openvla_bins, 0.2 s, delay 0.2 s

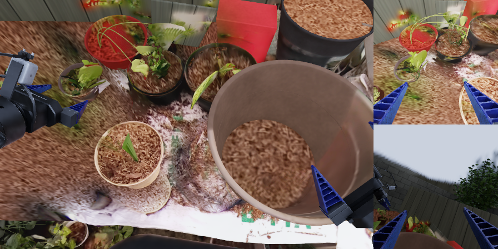R 240 38 389, -66 -73 -20, 75 -64 -14, 103. L -290 -72 620, 31 -43 85, 91 38 -14, 103. Camera 812, 0 -45 -90

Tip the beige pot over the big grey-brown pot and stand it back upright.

115 97 116 135 135 113 255 128 128 128 128 128 128 255
